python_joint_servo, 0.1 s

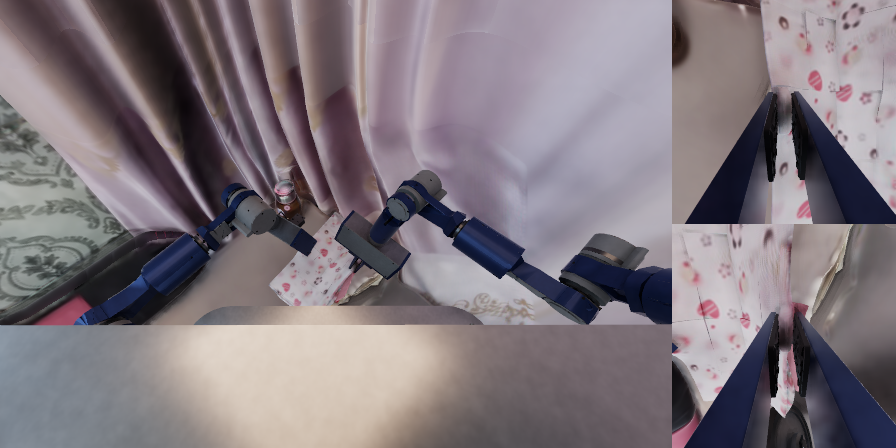R joints -58 91 39 -66 30 77 81, 439 -45 141, 6 21 -98, -58 -79 -20, 9. L joints -104 -98 133 -77 -11 74 -7, 500 91 136, 15 -31 -94, -59 -79 17, 9. Torso joints 13. Base. Camera 118 0 901, 50 1 -86, 0 -100 -1
right.servo_j([-1.010, 1.581, 0.679, -1.144, 0.532, 1.341, 1.405])
right.gripper.move(0.009)
left.servo_j([-1.810, -1.717, 2.324, -1.347, -0.189, 1.292, -0.131])
left.gripper.move(0.009)
torso.move(0.013)
base.move(0.000, 0.000, 0.000)

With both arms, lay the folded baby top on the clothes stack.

right.servo_j([-1.060, 1.517, 0.694, -1.236, 0.498, 1.305, 1.536])
right.gripper.move(0.000)
left.servo_j([-1.881, -1.761, 2.362, -1.190, -0.190, 1.176, -0.017])
left.gripper.move(0.000)
